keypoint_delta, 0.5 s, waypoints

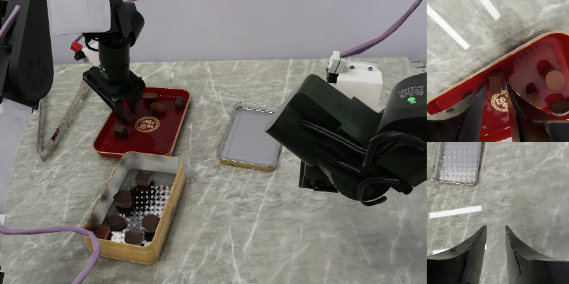R 151 378 352, 13 58 81, 99 -1 -15, 27. L -212 488 634, -26 94 21, 63 0 77, 34. Camera 516, -1 68 73, 100 2 0

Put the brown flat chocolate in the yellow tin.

R500499501504500498495501499 L501506501496501494505501505
